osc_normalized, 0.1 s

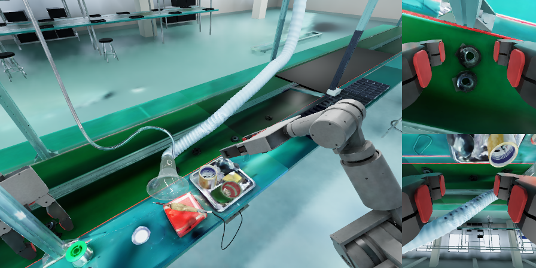R 732 -145 226, 55 39 -74, -59 81 -1, 106. L 444 577 22, -21 -24 -95, -74 67 0, 106. Base. Camera 134 -1 789, 77 0 -63, 0 -100 -1

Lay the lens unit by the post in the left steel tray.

[0.000, 0.000, 0.000, 0.000, 0.000, 0.000, -1.00, 0.002, 0.001, -0.001, 0.000, 0.000, 0.000, -1.00, 0.000, 0.000, 0.000]
